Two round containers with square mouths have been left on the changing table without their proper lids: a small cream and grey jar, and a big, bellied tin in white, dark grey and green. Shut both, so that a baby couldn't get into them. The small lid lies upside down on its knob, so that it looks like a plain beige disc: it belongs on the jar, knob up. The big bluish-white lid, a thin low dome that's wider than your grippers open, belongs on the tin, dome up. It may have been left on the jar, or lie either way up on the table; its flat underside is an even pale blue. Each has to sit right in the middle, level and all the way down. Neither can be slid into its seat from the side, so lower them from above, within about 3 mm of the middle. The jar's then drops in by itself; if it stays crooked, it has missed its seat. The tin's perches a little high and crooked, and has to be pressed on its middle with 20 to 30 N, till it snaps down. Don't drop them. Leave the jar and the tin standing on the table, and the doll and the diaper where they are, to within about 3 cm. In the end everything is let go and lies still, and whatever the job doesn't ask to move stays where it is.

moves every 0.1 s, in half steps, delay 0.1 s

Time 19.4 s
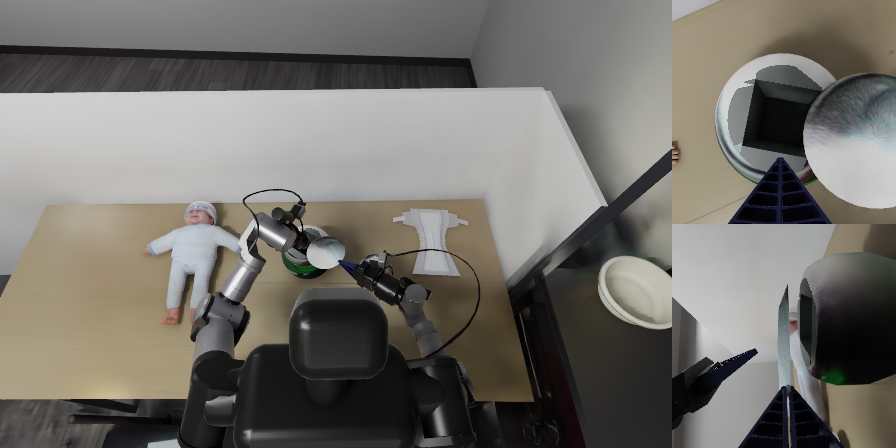C557 R502776389423510563509599494004e573752286 L468769405519587546592500462000e425729323

hold
hold
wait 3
R477506518
R453510535500498500497
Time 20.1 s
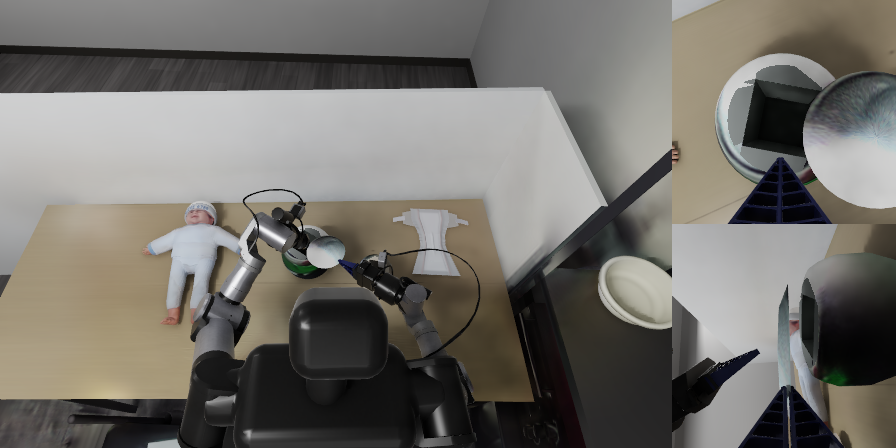C557 R501776390423510563508599494004e572752287 L468769405519587546592500462000e425729323

R441512542
R443516543
R443518543
R444516541
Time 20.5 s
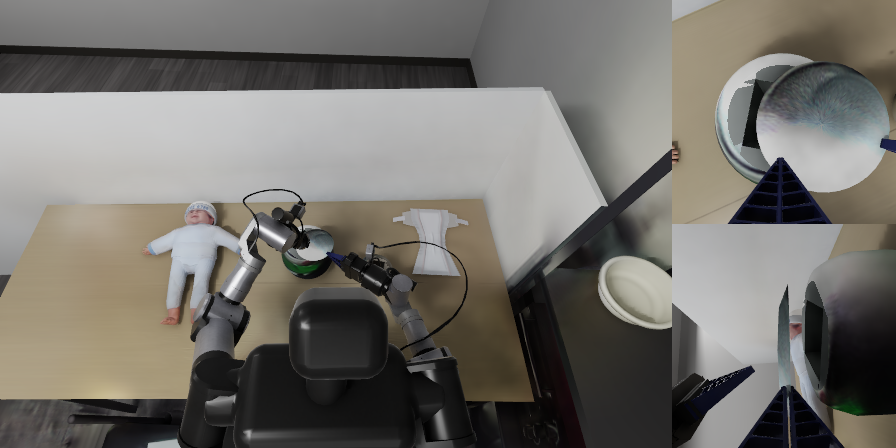C557 R488778400422510562508600495004e563751298 L468769405519587546592500462000e425729323

R464520531499500502497
R482524519
R495528507e493490520
R499522502e502492514
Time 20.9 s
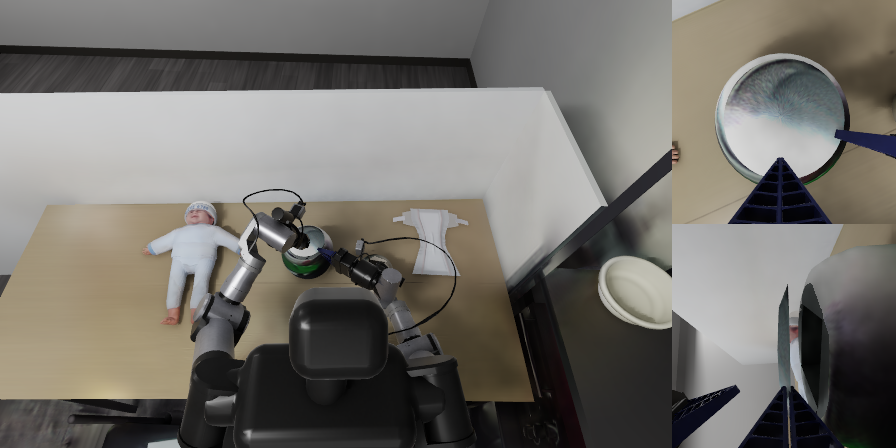C557 R483781404422508562506600495004e556749305 L468769405519587546592500462000e425729323

R501524498
R501518498
R500504500500500500514
R500494500500500500511
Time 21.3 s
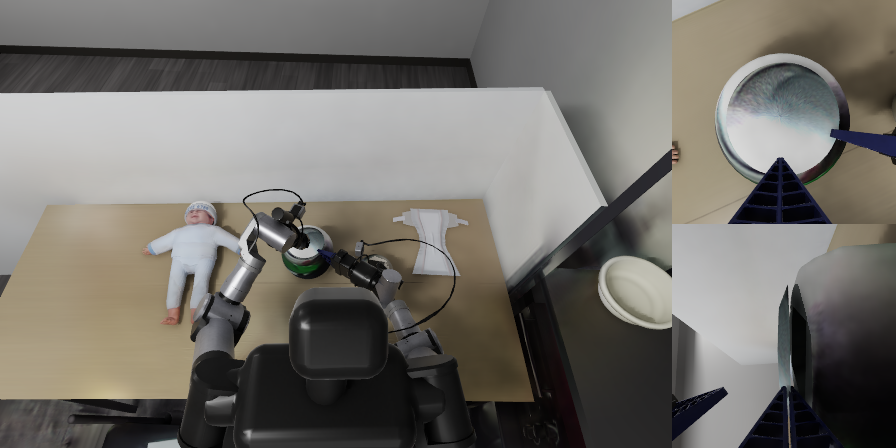C557 R483784404422509562508600495006e557748307 L468769405519587546592500462000e425729323

R499496502489500487513
R500504500480500473506
R506496487491498481500e570482505
R509494477502496494500e545492492
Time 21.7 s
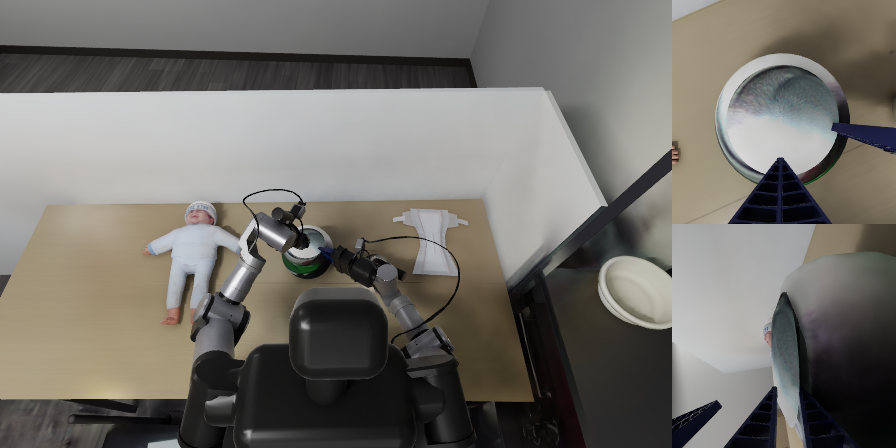C557 R484783405424522561518597486019e564747306 L468769405519587546592500462000e425729323

R516508477
R512506486
R510504490
R511504491
